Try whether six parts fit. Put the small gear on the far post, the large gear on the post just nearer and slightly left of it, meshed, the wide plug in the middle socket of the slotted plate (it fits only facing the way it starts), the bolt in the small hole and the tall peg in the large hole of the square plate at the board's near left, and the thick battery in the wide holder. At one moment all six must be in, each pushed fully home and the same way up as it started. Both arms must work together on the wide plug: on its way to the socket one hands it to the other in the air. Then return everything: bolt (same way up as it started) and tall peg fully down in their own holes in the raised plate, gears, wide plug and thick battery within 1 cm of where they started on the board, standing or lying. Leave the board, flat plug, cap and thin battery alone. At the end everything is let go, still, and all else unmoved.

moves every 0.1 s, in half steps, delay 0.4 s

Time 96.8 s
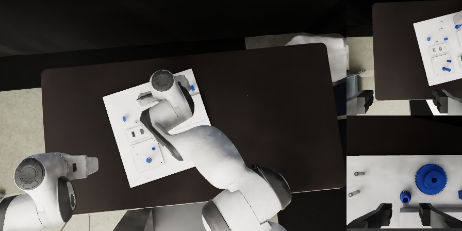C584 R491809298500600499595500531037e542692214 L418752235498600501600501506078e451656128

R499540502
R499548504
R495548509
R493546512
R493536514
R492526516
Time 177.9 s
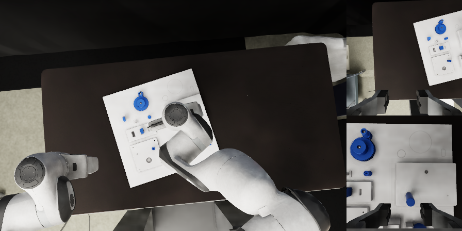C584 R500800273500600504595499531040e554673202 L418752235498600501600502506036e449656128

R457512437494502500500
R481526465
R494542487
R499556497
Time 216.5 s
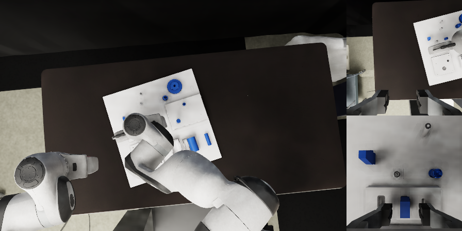C584 R468816264498600498595502531036e535688206 L418752235498600501600502506036e449656128

hold
hold
hold
hold
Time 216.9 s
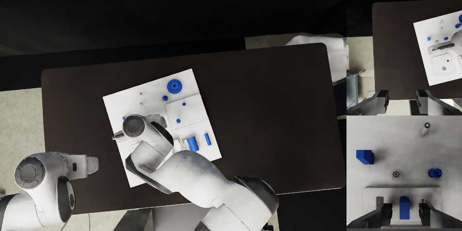C584 R468817264499600499595501530036e535689207 L418752235498600501600502506036e449656128

hold
hold
hold
R501500498500500500472
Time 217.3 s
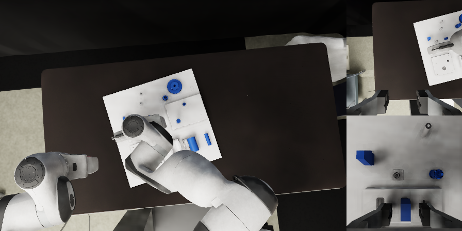C584 R468817264499600500595501530036e535689207 L418752235498600501600502506036e449656128

R501500498500500500472
R501500498500500500487
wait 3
R503492497500500500504
R506482496
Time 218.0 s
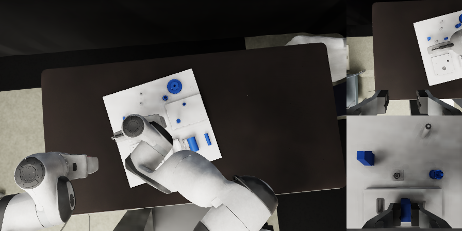C584 R468817264499600500595501530012e535689207 L418752235498600501600502506036e449656128

R507470494
R507456494
R510430502
R514408507
R554412539498498499500
R594424569498496499500
R637452596496494499500
R660474608494494500500
R667488609493492502500
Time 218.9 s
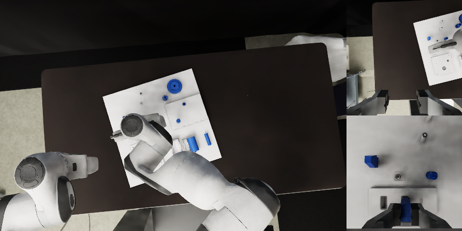C584 R468812266500600501595500530012e537687206 L418752235498600501600502506036e449656128

R660490604493492502500
R644490600492492504500
R632490600492492504500
R604498588492494505500
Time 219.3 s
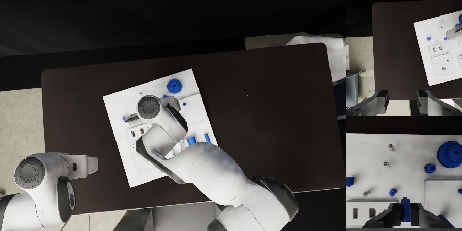C584 R486805282501600503595498532012e545683208 L418752235498600501600502506036e449656128

R581506575493494506500
R548530550493496506500
R523550530493496506500
R504554512492498505500
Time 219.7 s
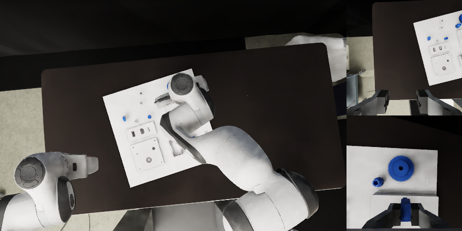C584 R510804298503600503594497534012e554684213 L418752235498600501600502506036e449656128

R493550506493498506500
R493538506495498507500
R493528508497498508500
R493516506497498508500
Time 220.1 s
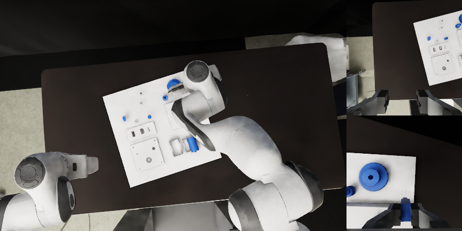C584 R520806306503600502593497535012e558687217 L418752235498600501600502506036e449656128

R495508507500498506500
R495502507500498506500
R496502505498498506500
R496502505498498506500
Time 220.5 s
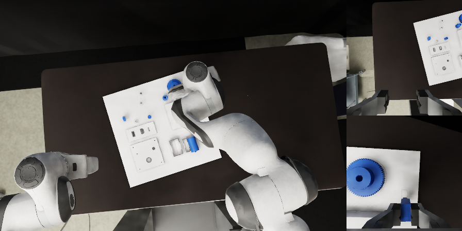C584 R520815306503600500593497535012e557692220 L418752235498600501600502506036e449656128

R496504505498498506500
R496504505498498506500
R496504505498498506500
R496504505498498506500
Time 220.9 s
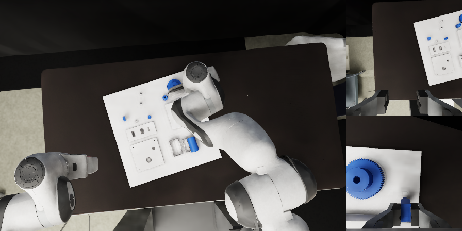C584 R520815306502600500594498535012e557693221 L418752235498600501600502506036e449656128

R496502505498498506500
R496502505498498506500
R496502505498498506500
R497502503498498506500
R497502503498498506500
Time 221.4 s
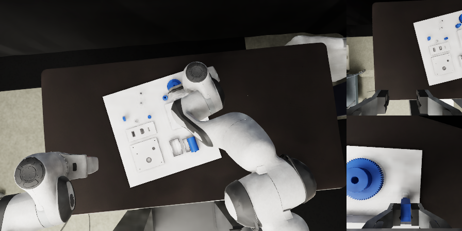C584 R520816306502600500594498535012e557694221 L418752235498600501600502506036e449656128

hold
hold
hold
hold
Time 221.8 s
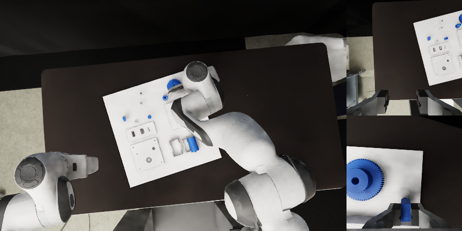C584 R519816307501600500593499536012e557694221 L418752235498600501600502506036e449656128

hold
R501502498500500500524
R501502498500500500524
R503502499500500500517
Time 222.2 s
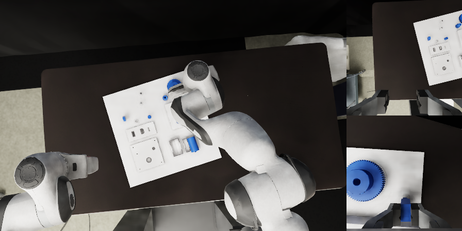C584 R519816307500600499593500537012e557694222 L418752235498600501600502506036e449656128

hold
R501496503
R499494502
R500494500
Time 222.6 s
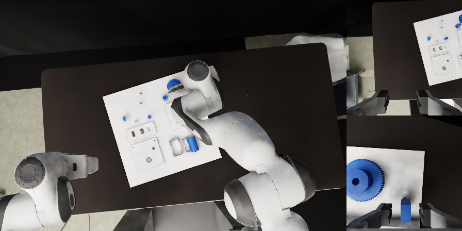C584 R519817307500600499593500537037e557694222 L418752235498600501600502506036e449656128

R500496500
R499486497
R499474497
R501460498
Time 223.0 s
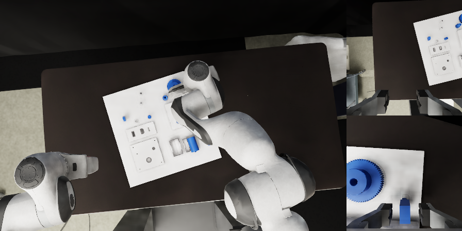C584 R519817307500600499593500536036e557695222 L418752235498600501600502506036e449656128

R500446496
R500426487
R501412481
R495388449496502499540
R490372417496504500540
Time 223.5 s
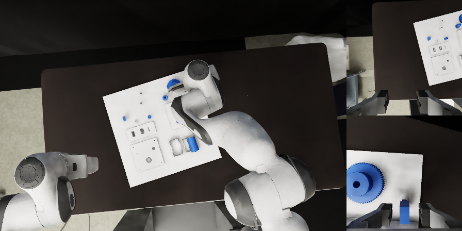C584 R519816308500600500593500536036e557694221 L418752235498600501600502506036e449656128

R483368379494508500527
R481370350494510498506
R485392351495512496500
R491412362496512494500
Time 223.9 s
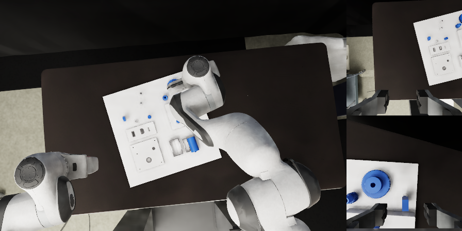C584 R518807310500600502593500537050e557690219 L418752235498600501600502506036e449656128

R500440391496510494500
R504458414497510497500
R508474437497508497500
R508482450497508497500
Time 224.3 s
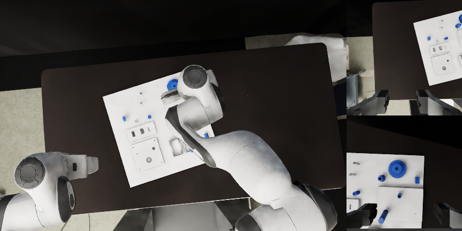C584 R512787295498600501594502535078e559675205 L418752235498600501600502506036e449656128

R506488460497506497500
R504492465497506497500
R505492470497506497500
R504492472497506497500
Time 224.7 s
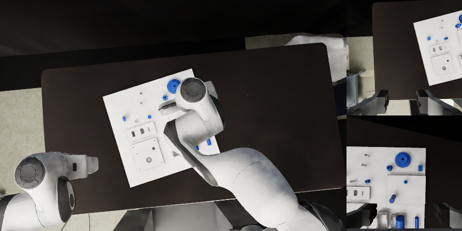C584 R512781286499600501594501533078e560668197 L418752235498600501600502506036e449656128

R504492472497506497500
R504492472497506497500
R503490474
R503490480
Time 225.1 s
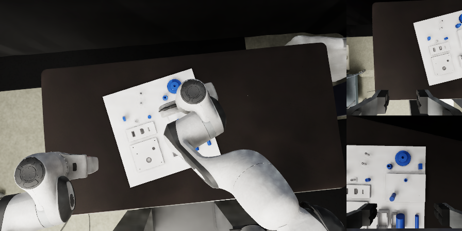C584 R512781285499600501594501533078e560668196 L418752235498600501600502506036e449656128

R504492489
R503496497
R503502503
R502506505
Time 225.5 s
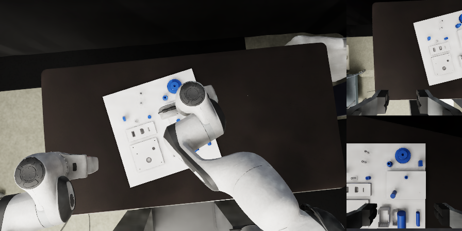C584 R512781282500600500595500531078e560667195 L418752235498600501600502506036e449656128

R502506507
R500506506
R498506506
R498504506
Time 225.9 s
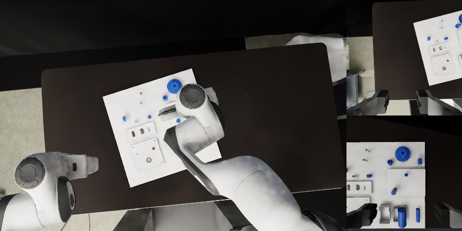C584 R512779281500600499595500530078e561666193 L418752235498600501600502506036e449656128

R496504505
R496504505
R496504505
R496504505
R496504505
R498504506
R498502506
R498500506
R498500506
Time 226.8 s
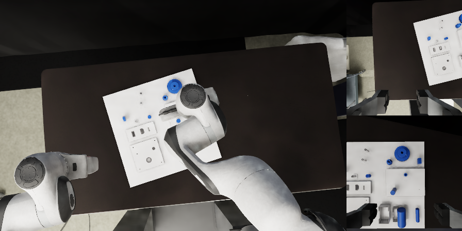C584 R513780281500600499595500530078e561666193 L418752235498600501600502506036e449656128

R499500504
hold
hold
hold
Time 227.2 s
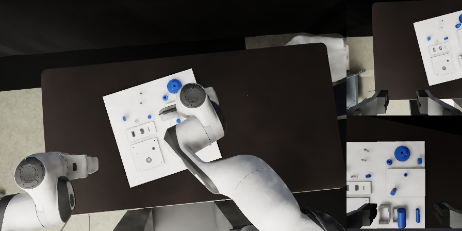C584 R512780281500600499595500530078e561666193 L418752235498600501600502506036e449656128

hold
hold
hold
hold
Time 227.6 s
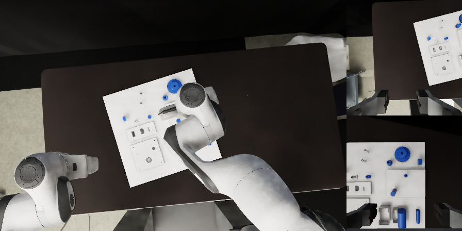C584 R512780282500600499595500530078e561666194 L418752235498600501600502506036e449656128

hold
hold
hold
hold
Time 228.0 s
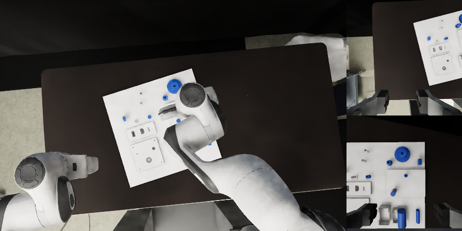C584 R512780282500600499595500530078e561666194 L418752235498600501600502506036e449656128

hold
hold
hold
hold
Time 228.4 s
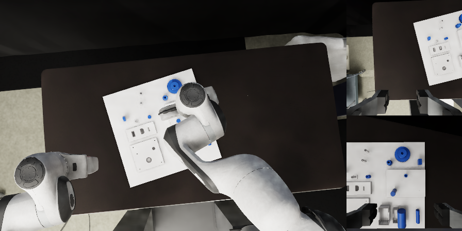C584 R512780282500600499595500530078e561666194 L418752235498600501600502506036e449656128

done
